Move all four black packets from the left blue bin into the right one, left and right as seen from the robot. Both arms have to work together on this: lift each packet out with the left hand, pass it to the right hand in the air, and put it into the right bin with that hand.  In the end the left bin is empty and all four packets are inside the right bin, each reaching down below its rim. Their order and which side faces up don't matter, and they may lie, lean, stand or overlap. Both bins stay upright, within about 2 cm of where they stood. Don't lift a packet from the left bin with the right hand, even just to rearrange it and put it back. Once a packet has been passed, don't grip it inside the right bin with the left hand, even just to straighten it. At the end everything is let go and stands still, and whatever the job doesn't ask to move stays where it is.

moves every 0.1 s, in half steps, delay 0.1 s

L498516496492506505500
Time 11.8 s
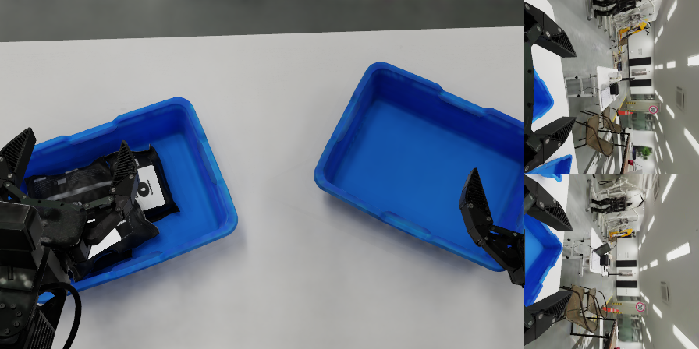C569 R572689335484505599599501516103e566652197 L445677339512518598599504487103e429650194

L495532492483514509500
L489552489473522516500e423480519
L485564487465528522500e410476532
L485568485464532525494
L485564489466532524494
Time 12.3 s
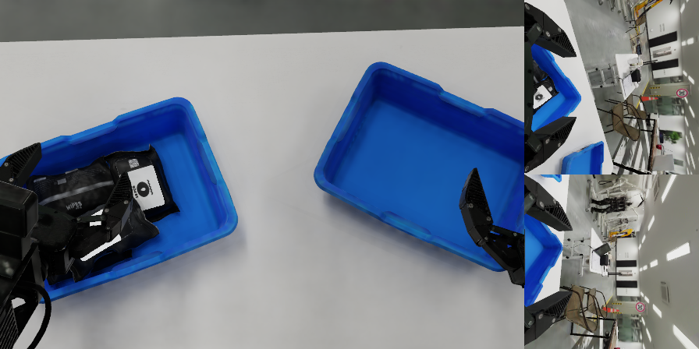C569 R572689335484505599599501516103e566652197 L444692335525543587594510468103e416646198

L483568489464532525493
L485570489464532525500
L483566491463530523500
L483568491464530525500
L481566493464532525500
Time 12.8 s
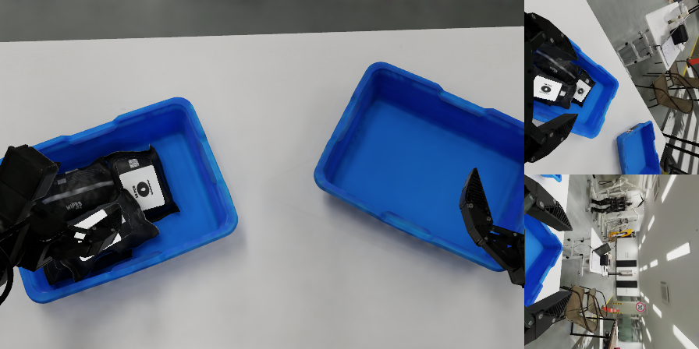C569 R572689335484505599599501516103e566652197 L441712329534575556579510439095e401641217

L483568493464532525500
L480568497464532525494
L482566497463532523494
L482550501473524520494
L492534507481518515500
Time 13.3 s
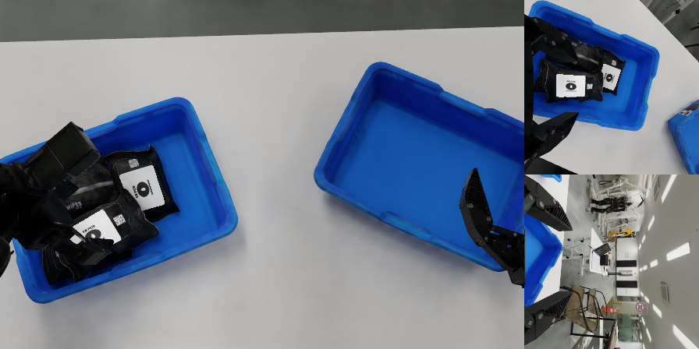C569 R572689335484505599599501516103e566652197 L437731324528594517557498418091e399637241

L500516506490510507500
L503502510
L500498504
hold
hold
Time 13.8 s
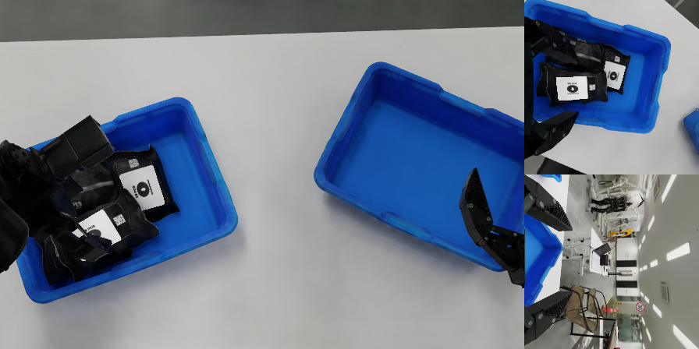C569 R572689335484505599599501516103e566652197 L436734325524597510552495415089e402636248

L502512498
L502526496500498500500
L499540492
L499544488
L501542492
L504538496500498500500
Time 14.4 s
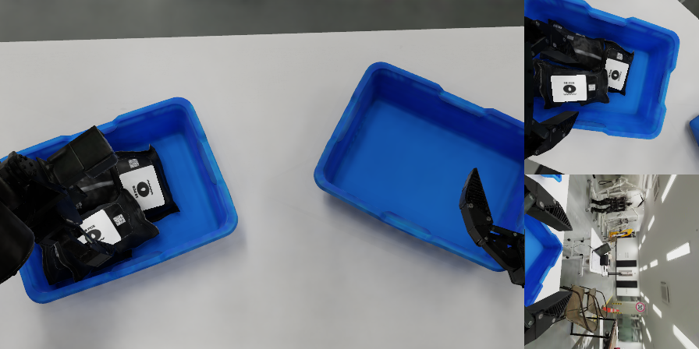C569 R572689335484505599599501516103e566652197 L437741324524596510553496415089e405639248

L508534499
L508534501
L506528502
L504518504
L502510502
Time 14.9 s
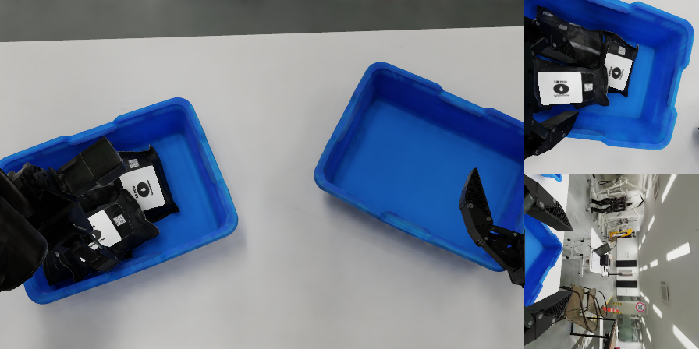C569 R572689335484505599599501516103e566652197 L438749324524596511553496416089e410641250

L502504500
hold
hold
R480504497495488492500 L500500500500500500480
R462510495491478485500 L500500500500500500480
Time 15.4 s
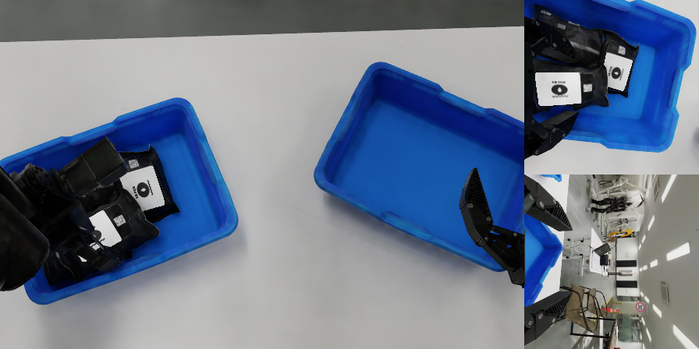C569 R571689335482505598598500518103e568651197 L438750324524596510554496416087e410642250

R449510491491470481500e580482495 L500500500500500500467
R441512490489464479500e598478501 L500500500500500500477
R435516486486460475500 L500498500500500500480
R435514488486462475500 L500498500500500500480
R437512490488462477500 L504478502500502500480
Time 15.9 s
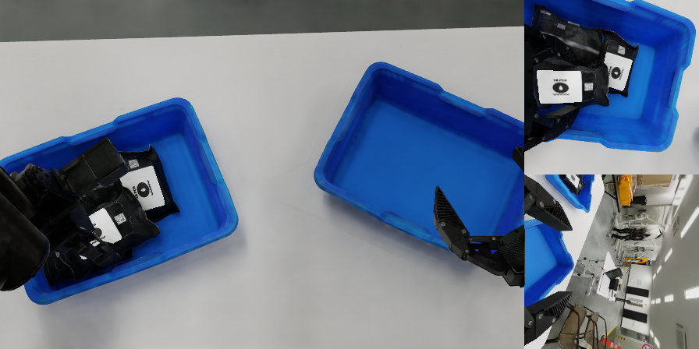C569 R557693333458521588588487545103e583648198 L438750325524596510553496416072e410641250

R437508492488462477500e560484532 L506456504500506500490
R439508494488464477500e557486540 L515426511504512500490
R437506492490462475500 L517406515506514500490
R437506494490462477500 L544412521508522499490
R438504496490462477500 L564426522510528501490
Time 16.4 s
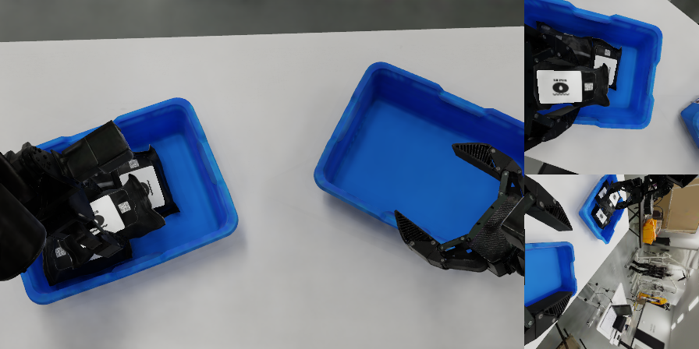C569 R542697329438542566564478574103e596645207 L443735326526596510546497411072e405638250

R438506498490464477500 L602444519512538499490
R438504498490464477500 L620458522514544497490
R438504500491464479500 L636464521514546497490
R438504504491464479500 L636464523514546497490
R441514510493474484500 L640464522514548497490
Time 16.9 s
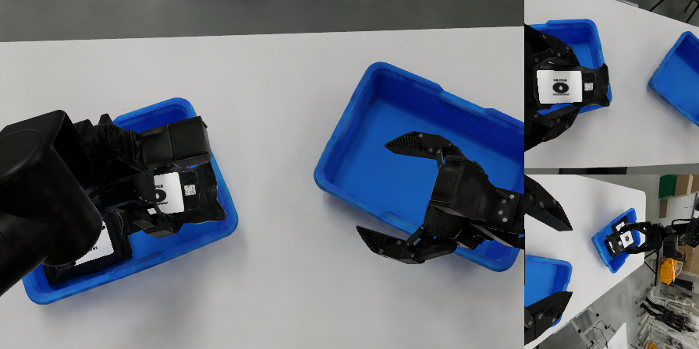C569 R526701326432562538532478592103e600645223 L470723330530595510512507401072e409636258

R443520518497480488500 L634466525514546497490
R453526515498490494500 L608472521512536497490
R465520518 L579478517510526499490
R483512509 L539488507504514500490
R492502503 L514494503
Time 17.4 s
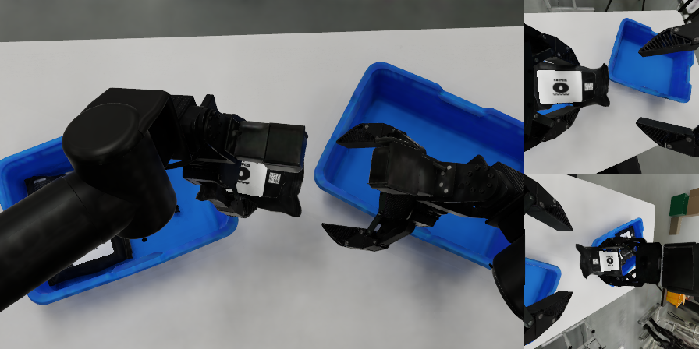C569 R515707329433568528519479596103e595647235 L497717334535593509480517403072e421636268

L496500502
hold
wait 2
R478520507506502500500
R459540511508504497500
R450546505
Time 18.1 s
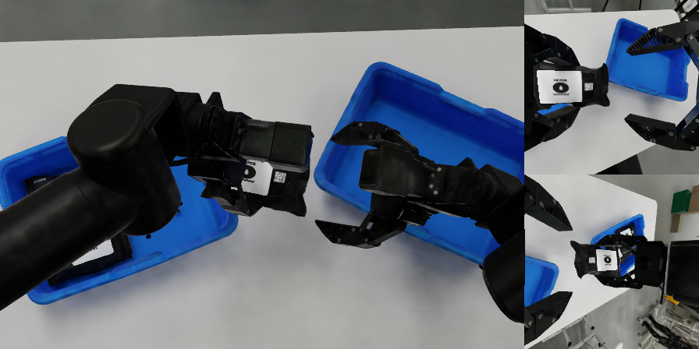C569 R513710330434568532521476595103e593648236 L498717335535593508479517404072e422636269

R457538513
R471526516
R481516511
R492506505500500502467
R498502500500500502467
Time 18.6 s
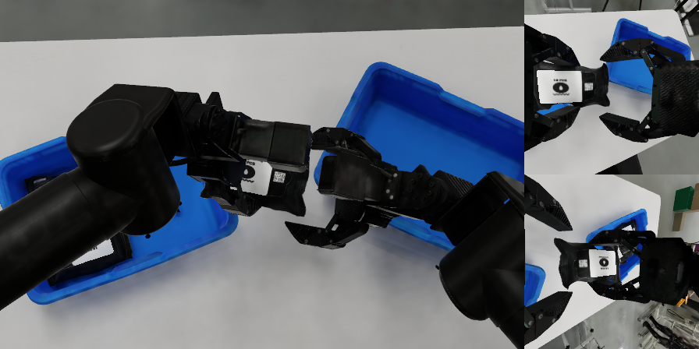C569 R505717333434568532521476595101e586650239 L497717335535593508479516404072e421636269

R504498500500502500460
R506498498500502500469
R506500496500500500481
R504500498500500500481
R502500498500500500481
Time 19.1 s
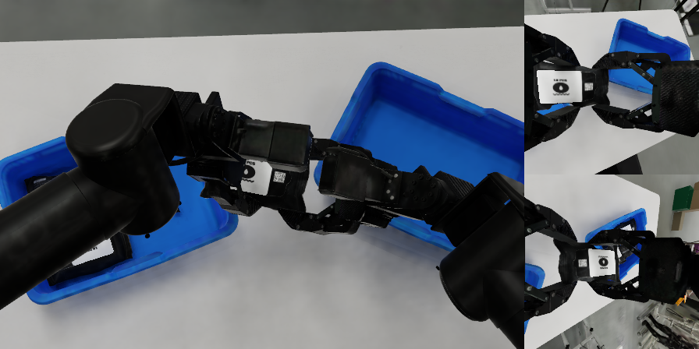C569 R505717333434567533521475595072e586651239 L498716335535593508479517404072e421636269

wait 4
L498502502500498502516
L498502502500498502516
L500500500500500500513
L504498498500502500506
hold
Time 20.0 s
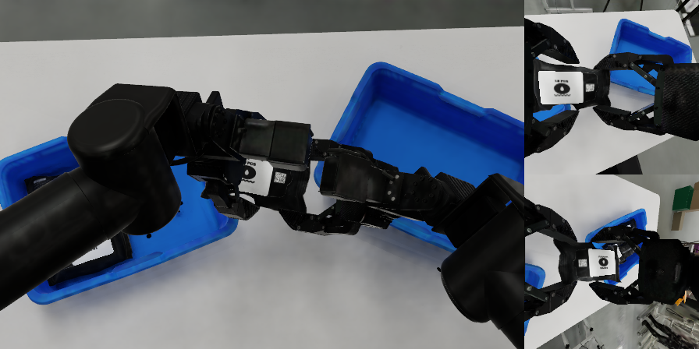C569 R505717333434567533521475595072e586650239 L497717335535593508480516404086e422636269

hold
hold
hold
L500498500500500500515
L500496500500500500515
R522484495498504500490 L486468497500496498512
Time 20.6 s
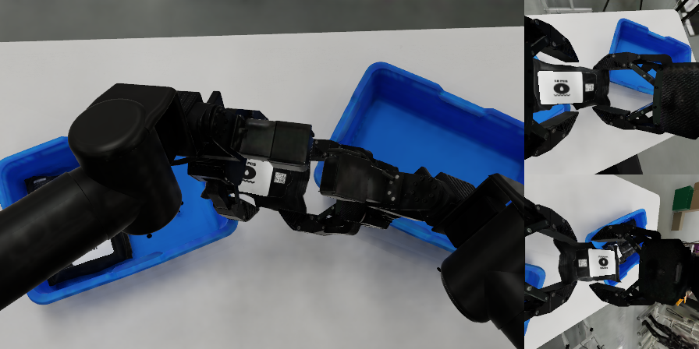C569 R505717332434567533521475595072e586650238 L497716335535593508479516404094e421636268

R541468487498508500490 L470440496500492498505
R550478499496526502490 L460456499502476496500
R548498505492540503490 L462484499502462494500
R541510509490548505490 L463510488499454492500
R537512513490552507490 L463518490499450492500
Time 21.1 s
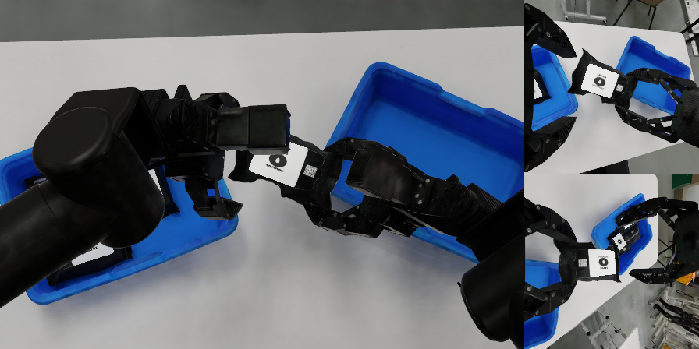C569 R516713333442569544542479588072e587651231 L490708335535592517500518402103e415636263

R537514513488554507490 L463526488497446492500
R537512513488554507490 L467526490499446490500
R537510515490552507490 L471526488499446488495
R537510517490554507490e445512488 L467528486497446488495
R539510519490554507490e446510498 L469528486497446488494
